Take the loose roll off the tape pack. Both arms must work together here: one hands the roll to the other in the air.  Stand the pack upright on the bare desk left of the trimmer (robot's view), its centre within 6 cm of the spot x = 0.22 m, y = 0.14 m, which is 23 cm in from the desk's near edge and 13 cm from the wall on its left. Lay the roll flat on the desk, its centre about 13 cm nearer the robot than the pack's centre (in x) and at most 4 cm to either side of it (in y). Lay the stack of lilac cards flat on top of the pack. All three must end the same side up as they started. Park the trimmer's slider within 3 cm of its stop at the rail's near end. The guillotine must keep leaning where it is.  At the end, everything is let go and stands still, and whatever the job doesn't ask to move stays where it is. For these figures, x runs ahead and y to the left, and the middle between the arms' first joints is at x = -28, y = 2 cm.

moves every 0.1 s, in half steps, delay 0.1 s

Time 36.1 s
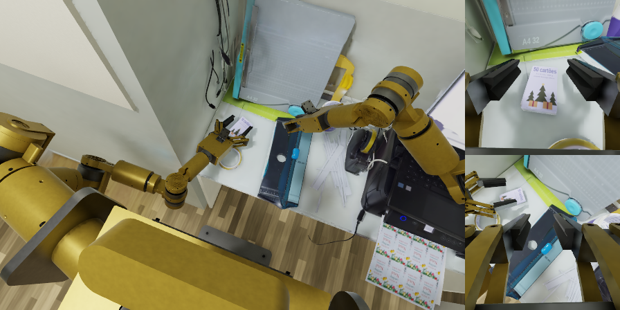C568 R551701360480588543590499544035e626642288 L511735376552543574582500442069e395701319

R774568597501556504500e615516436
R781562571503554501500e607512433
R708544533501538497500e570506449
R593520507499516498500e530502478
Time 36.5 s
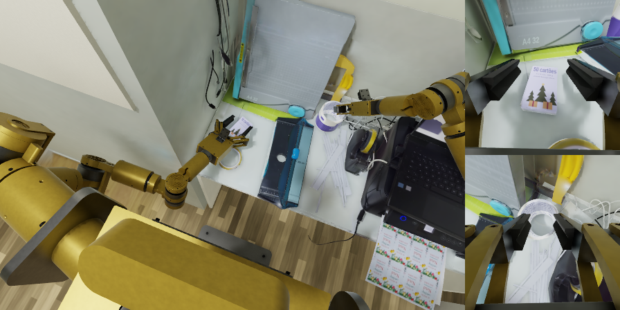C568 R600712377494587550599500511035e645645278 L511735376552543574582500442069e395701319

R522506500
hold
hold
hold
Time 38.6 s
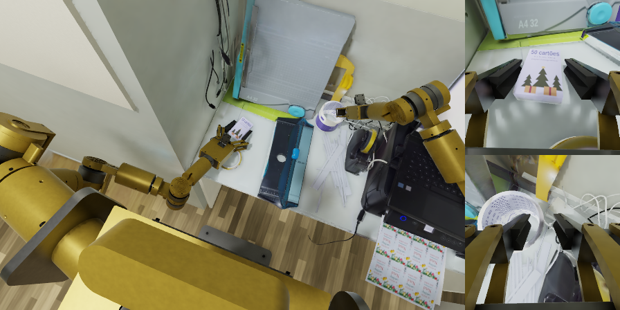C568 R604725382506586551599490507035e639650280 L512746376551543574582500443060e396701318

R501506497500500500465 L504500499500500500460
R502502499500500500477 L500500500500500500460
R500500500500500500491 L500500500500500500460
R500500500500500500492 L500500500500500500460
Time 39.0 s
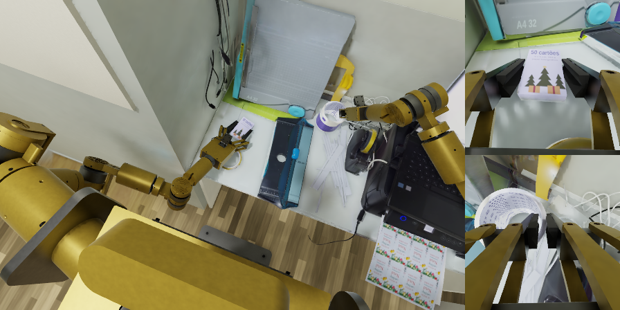C568 R604726382506586551599489507010e639651279 L512745376551543574582500443054e397701318

R500500500500500500492
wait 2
R504492499 L500492500
R506482498 L499482498
R504462488 L494462490
R502444478 L491448482
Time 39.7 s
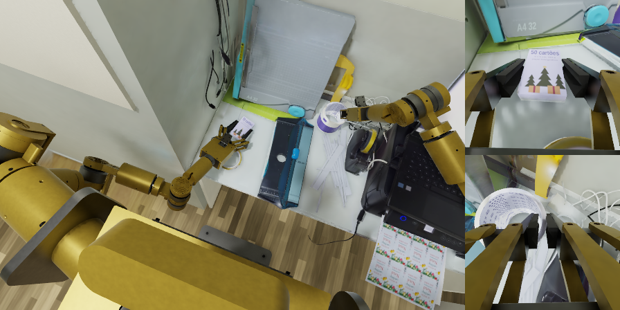C568 R605725380506586550599489507010e640650279 L512743376551543574582500443054e397701318

R494430462 L482440466
R486424448 L476434456
R481420441 L473434448
R479418440 L475432446
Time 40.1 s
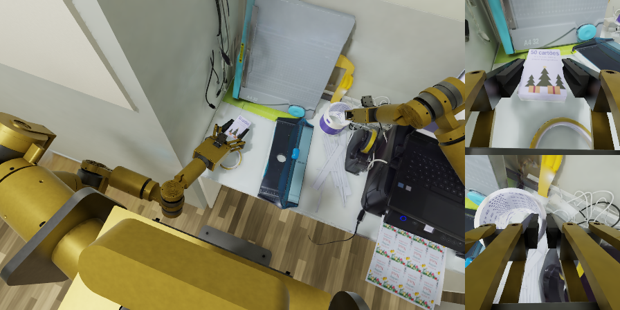C568 R602711370506586550599490507010e645644278 L507730369551543575582501443054e395702315

R479418440 L474434444
R476418438 L475432446
R478420442 L475436447
R477424447 L478438449
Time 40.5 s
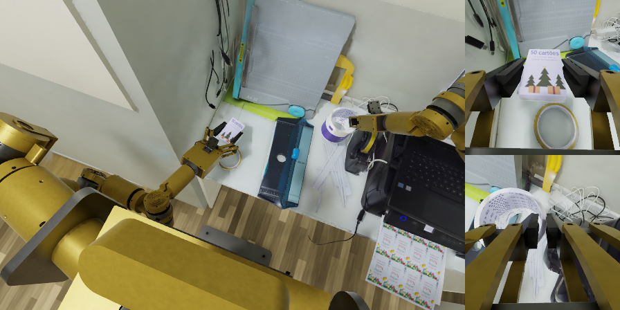C568 R597695356506587550599489507010e647636279 L501715359551543575582501443054e396703308

R483444462 L485456461
R489460476 L492470473499502496490e500504466
R494480490 L495486487e493504477
R497492499 L498500494
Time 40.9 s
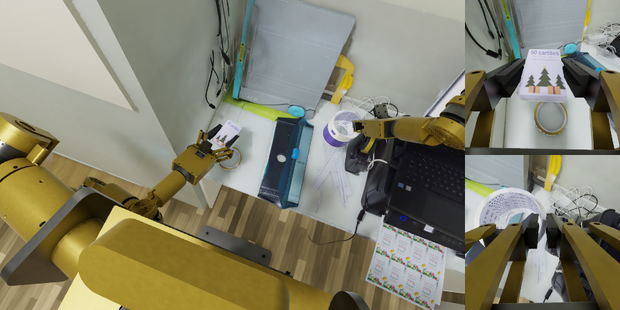C568 R595686348506586550599489507010e647631280 L498707352552543574582500443054e397704302

hold
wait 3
R490500508e491502505
R466504528501496502492e478510515
R432510550502488506492e458520525
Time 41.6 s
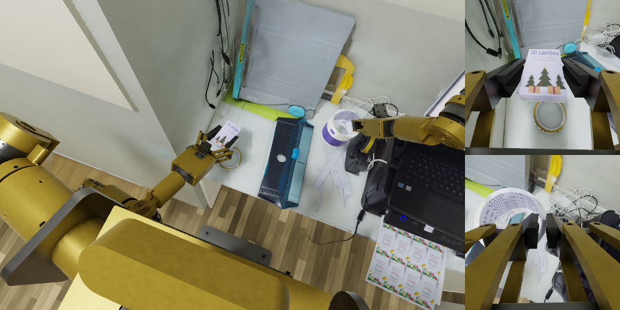C568 R593685350505586551599489507010e645631281 L498707351552543574582499443054e397704301

R400518569501482508492e440530532
R379528579501480508492e418538538
R360540582501478508492e401544538
R349554576500474506492e390548532
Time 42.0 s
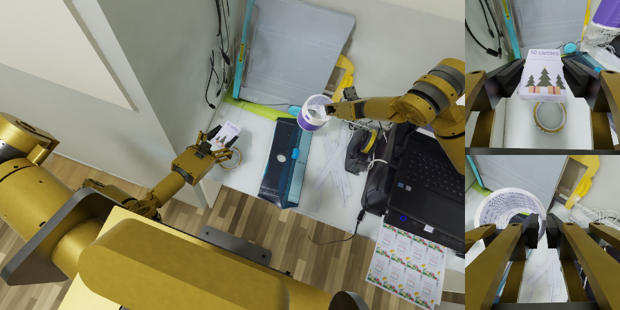C568 R573689366495585553598493520010e631637287 L498707351552543574582499443054e397704301

R347566564499474503492e381550525
R349578548498474501492e377548514
R352588528497474499491e379542504
R362592509496476495491e385536496
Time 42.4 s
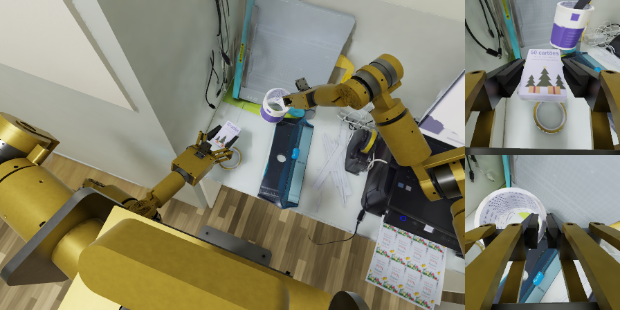C568 R544702380484584552592493538010e608646292 L498707351552543574582499443054e397704301

R377586494495476493491e395528489
R395574483496478495491e413522487
R421558479498484494491e437516488
R452536482499490496491e462510491
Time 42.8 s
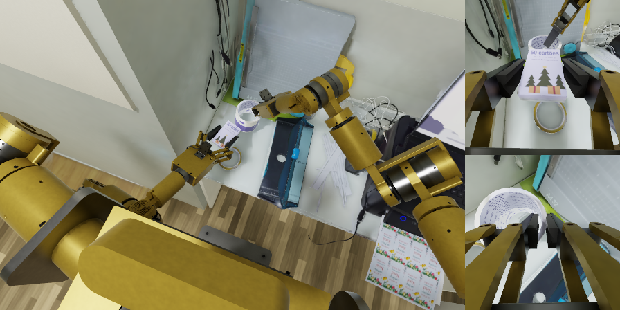C568 R522718380481586548585490552010e590651290 L498707351552543574582499443054e397704301

R479514491e485504495
R494504496
hold
hold
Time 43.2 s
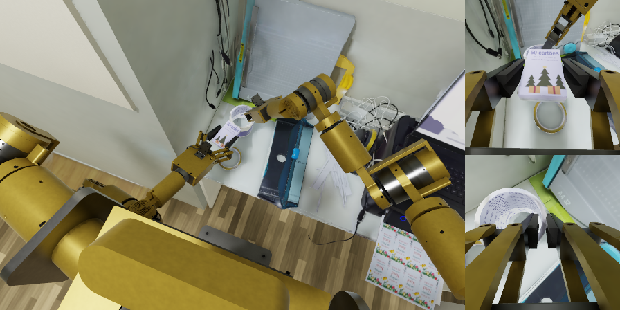C568 R517721379480586547583489555010e585652289 L498707351552543574582499443054e397704301

hold
R500512500
R501522502
R500524500
R499520498
R499516498
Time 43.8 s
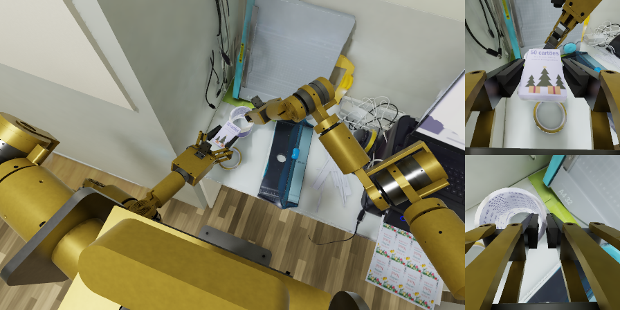C568 R517725379480586547583489555010e585654289 L498707351552543574582499443054e397704301

R501512497
R499506498500498500521
R500502500500498500521
R500502500500500500518
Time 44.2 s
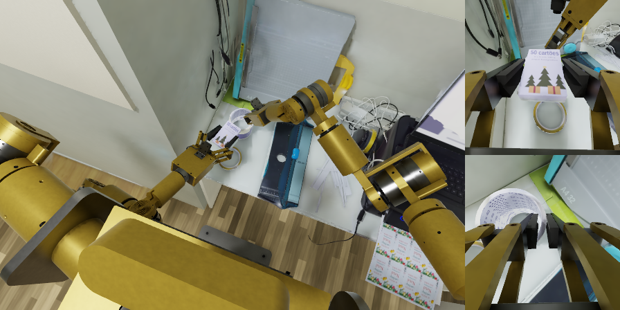C568 R517727379480586547582489556026e585654288 L498707351552543574582499443054e397704301

hold
hold
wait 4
R499488498
R499476498
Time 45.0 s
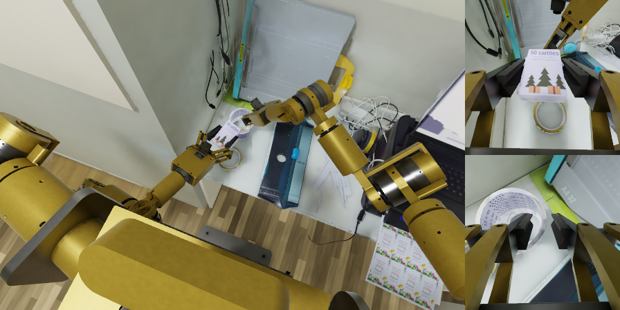C568 R517726378480586546582489556029e585654289 L498707351552543574582499443054e397704301

R500454496
R502438493
R509430486
R521430477
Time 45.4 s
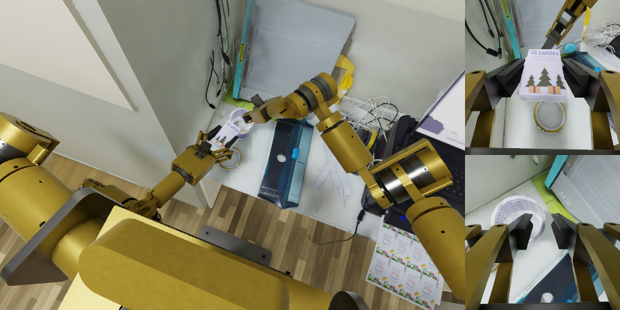C568 R517717376480586546582489556029e587651290 L498707351552543574582499443054e397704301

R523448482e536480510
R519464488e529484508
R513482495
R504494500
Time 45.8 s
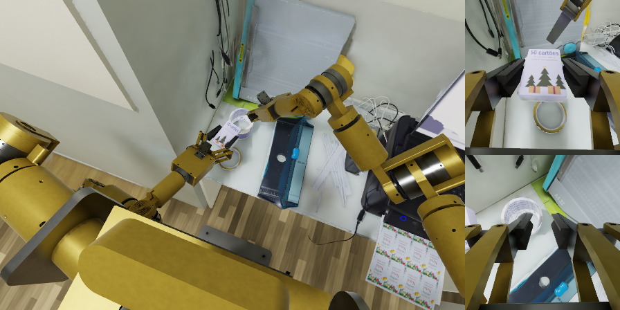C568 R521708372480586546582490556029e592648292 L498707351552543574582499443054e397704301

hold
hold
R508508499497498499500e509502501
R534530493495490498500e532506500
R568556487492482495500e566512498
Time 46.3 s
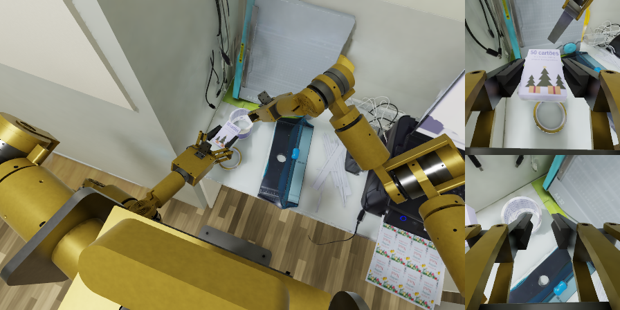C568 R522709372479587545581490558029e595649292 L498707351552543574582499443054e397704301

R600576480486478492500e588512494
R620584473484476493500e602512486
R631580466484478498500e610510479
R629572463485482499500e609508471
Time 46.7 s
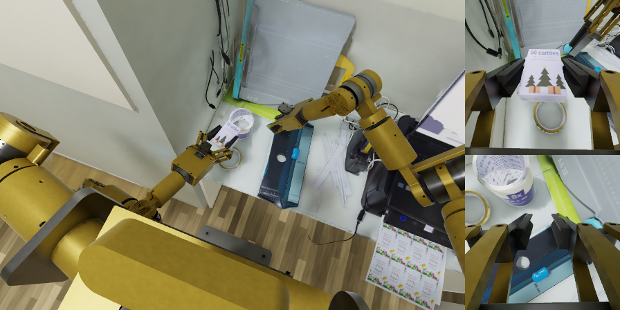C568 R540723366474591532568493573029e612651290 L498707351552543574582499443054e397704301

R618558467490486502500e595504469
R594542472493490503500e577502472
R564526482494496500500e547500482
R528510494e517500493
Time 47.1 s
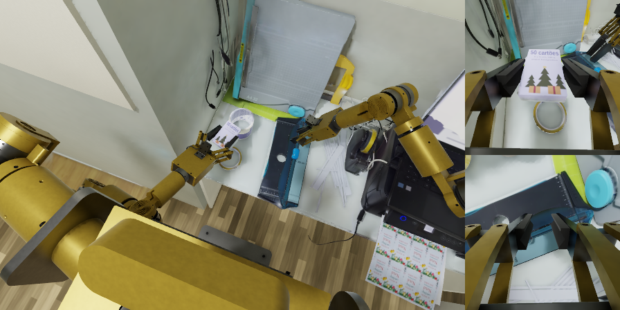C568 R560733360470593523560500580029e629652284 L498707351552543574582499443054e397704301

R506502500
hold
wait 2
L509504512e505498507
L533516545503498501490e519496521
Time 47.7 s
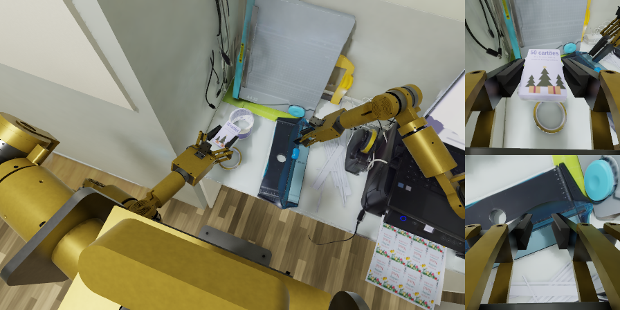C568 R562734359470593522559500580029e630652284 L498707352552543574582499443054e397704302

L552526585504492500490e533492536
L557532609503490501490e542488546
L548532608500490500490e538488543
L528520577497492499490e526490528
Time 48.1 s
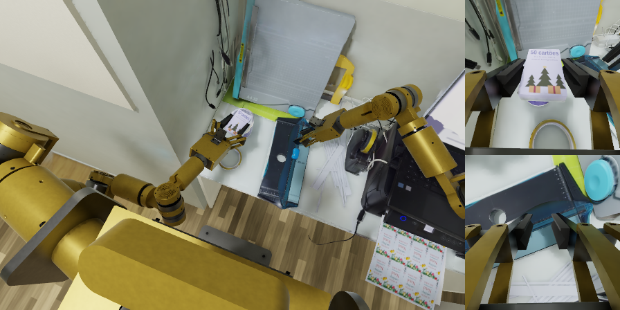C568 R562734359470593522559500580029e630652284 L509714368548543576584501446054e403703308

L509506533e511496513
L503498507
hold
hold
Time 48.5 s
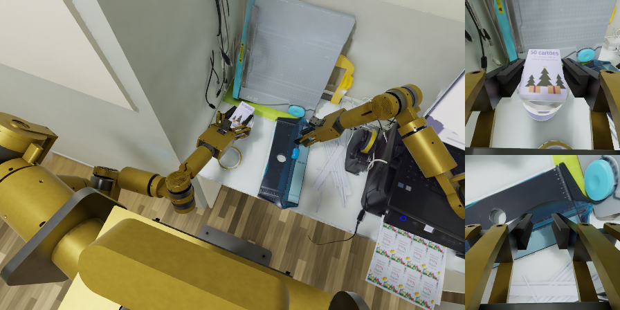C568 R562734359470593522559500580029e630652284 L511716375547543577586500448054e405702311

hold
R499500498500500500471
R499502498502500499471
R499504498502500499483
R499506498
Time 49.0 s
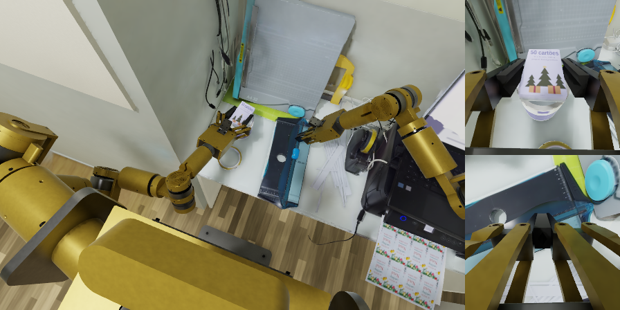C568 R562734359470593522559500581000e631652284 L511715375547543577586500448054e405702311

R499506498
R499506498
R499504498
R499504498
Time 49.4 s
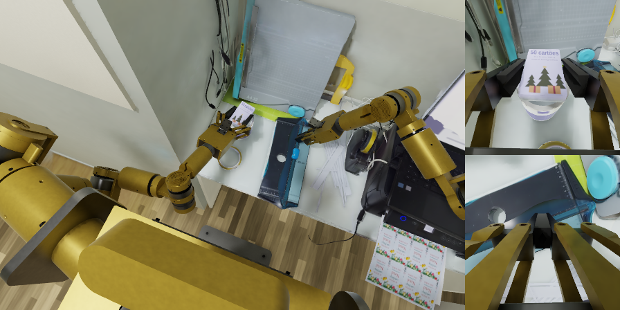C568 R562736359470593522559500581000e631652283 L511715375547543577586500448054e405702311

R499504498
R499506498
R499506498
R499504498
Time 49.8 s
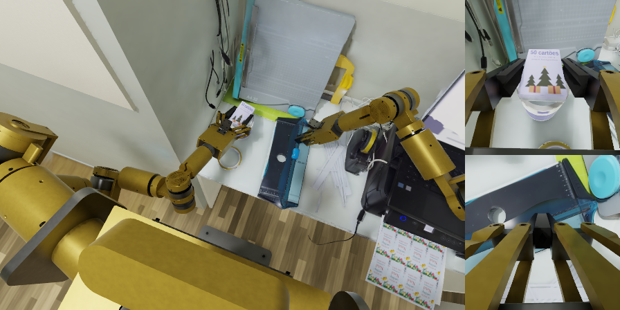C568 R562737358470593522559500581000e631653283 L511715375547543577586500448054e405702311

R499502498
R499504498
R499504498
R499506498
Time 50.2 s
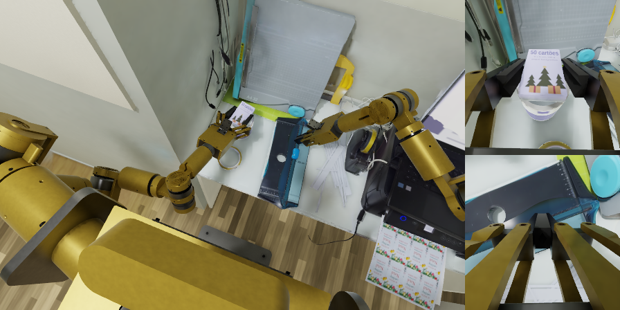C568 R562737358470593522559500581000e631653283 L511715375547543577586500448054e405702311

R499504498
R501504497
R499506498
R499506498
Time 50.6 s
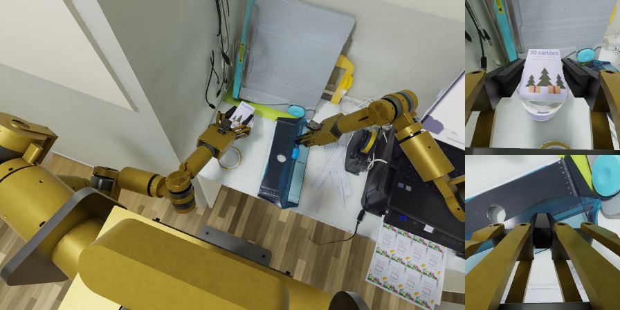C568 R562738358470593522559500581000e631654283 L511715375547543577586500448054e405702311

hold
R500502500
R500504500
R500506500
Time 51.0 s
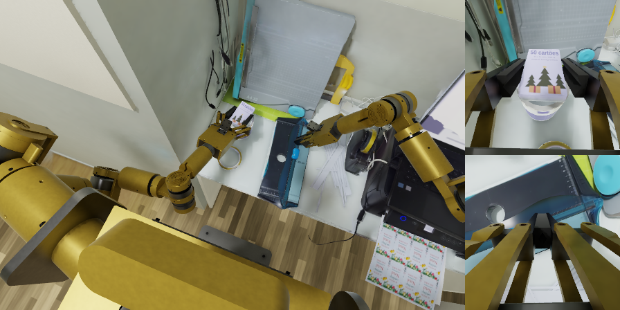C568 R562739357470593523559500581000e631654282 L511715375547543577586500448054e405702311

R500506500
R500504500
hold
R500504500
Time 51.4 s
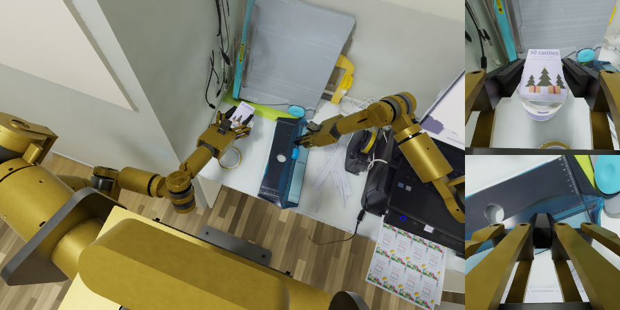C568 R562740357470593523559500580000e631655282 L511715375547543577586500448054e405702311

R500506500
R500506500
R499506498
R500500500
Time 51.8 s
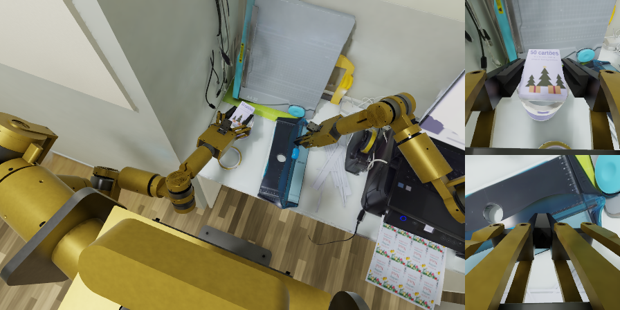C568 R562740358470593523560499580000e631655282 L511715375547543577586500448053e405702311

R500500500
R500500500
R500498500
R502496499
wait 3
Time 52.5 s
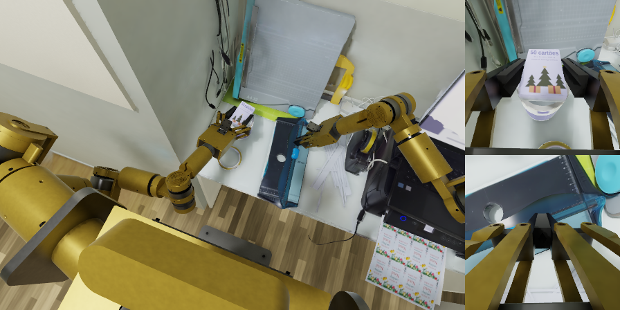C568 R562740358470593523559499580000e631655282 L511715375547543577586500448053e405702311

hold
R499494498 L500506500
R499488498 L500510500
R498492494 L498512501
R496498491 L498512501
R495500481 L498508501
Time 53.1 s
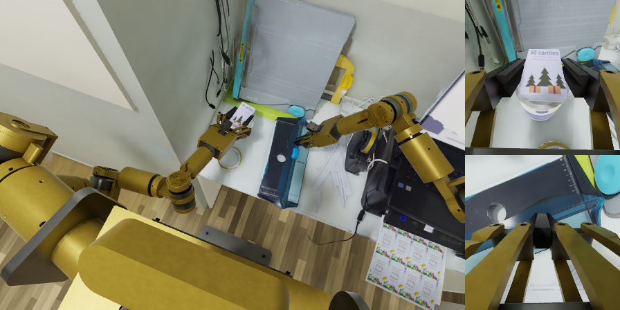C568 R561739357470593523559499580000e631654282 L511717375547543577586499448053e405702311

R494500474 L498504501
R494502472 L500504500
R494502472
R494500472 L500502500
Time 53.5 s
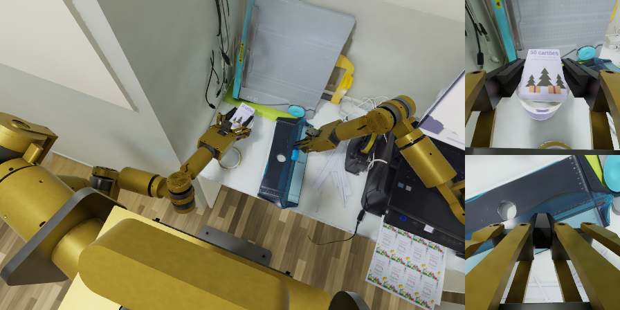C568 R560738352470593523560499580000e634655280 L511718375547543577586499448053e404702311

R494502472 L500502500
R494502472 L500504500
R495500481
R496500480
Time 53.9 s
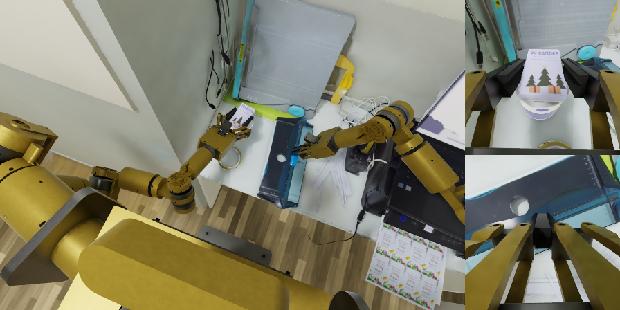C568 R558738346470593523559499580000e636656279 L511719375547543577586499448053e404702311

R494500474
R493502471 L500502500
R492502473
R492502473 L500502500
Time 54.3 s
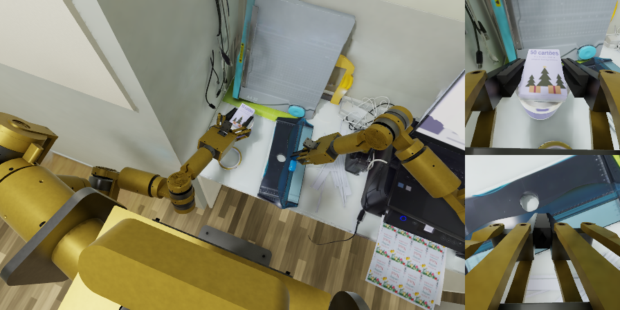C568 R557738341470593523560499580000e638656278 L511719375547543577586499448053e404702311

R493502471 L500502500
R493500471 L500504500
R495500481
R495500481
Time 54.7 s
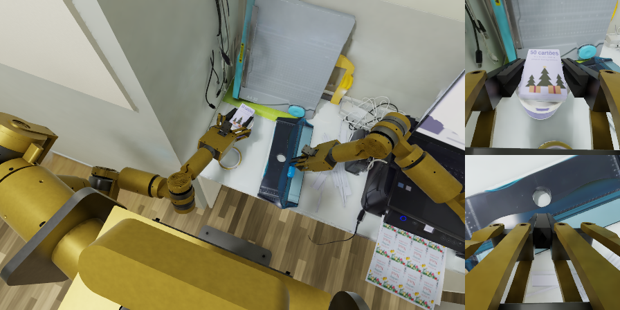C568 R555738336470593523559499580000e639657276 L511719375547543577586499448053e404702311

R492502475 L500502500
R491502471
R493500471 L500502500
R494500472
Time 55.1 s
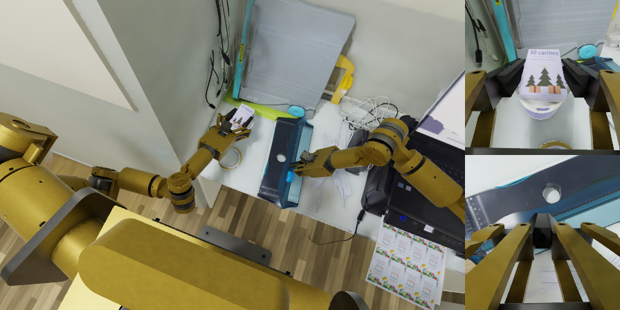C568 R553738331470593523560499580000e640658275 L511719375547543577586499448053e404702311

R494502472 L500502500
R491502471 L500502500
R494500479
R495500481 L500502500
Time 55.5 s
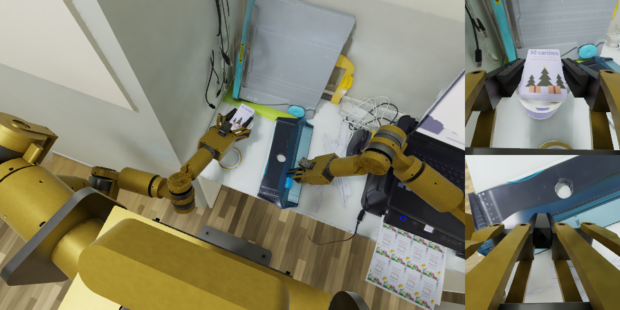C568 R552738325470593523559499580000e641658274 L511720375547543577586499448053e404702311

R493500477
R491500471
R491500471
R491500471 L500502500
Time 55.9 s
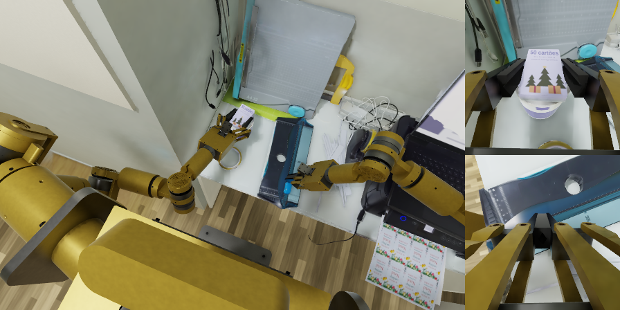C568 R550738320470593523560499580000e641659274 L511720375547543577586499448053e404702311

R491502471
R491502471
R495500481
R495500481 L500502500502500499520
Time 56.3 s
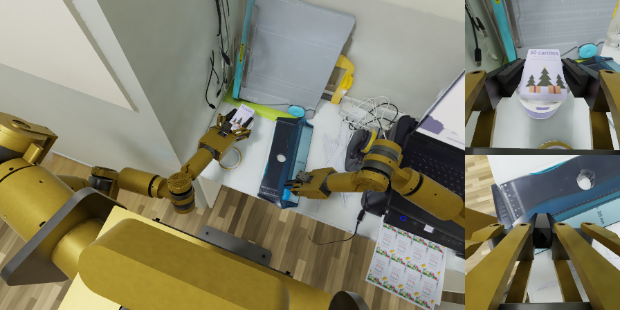C568 R549738315470593523560499580000e641660273 L511720375547543577586499448053e404702311

R492500475 L500502500502500499520
R491500471e505490502 L499502498500500500519
R493500477e506488504 L500500500500500500505
R496500484
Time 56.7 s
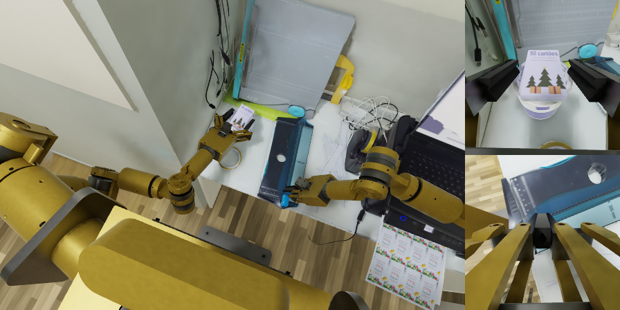C568 R548739310470593523560500580000e642659273 L511720375547543577586500448072e403702311

R494500485
R497486493 L498484494
R499472503 L494468490
R512442515501500502523e517450515 L487450473
